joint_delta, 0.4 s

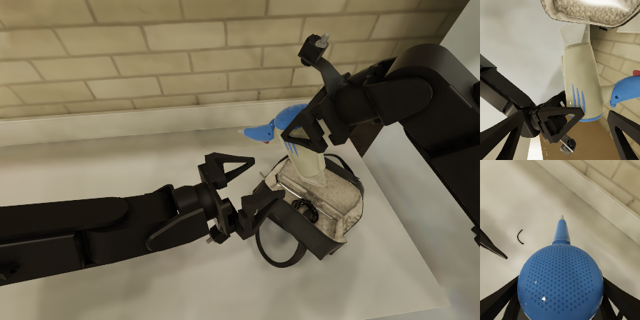R joints -122 47 91 -78 -113 14 74, 623 -210 312, 45 50 -74, 76 -65 2, 74. L joints 127 -17 -114 105 -42 -4 -18, 538 -138 273, 40 -92 -3, 89 40 -24, 90. Torso joints 140. Base. Camera 340 -91 569, 63 -3 -78, -5 -100 0

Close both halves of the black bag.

R477502543500502527559459 L465442493497417665614501 B500500500
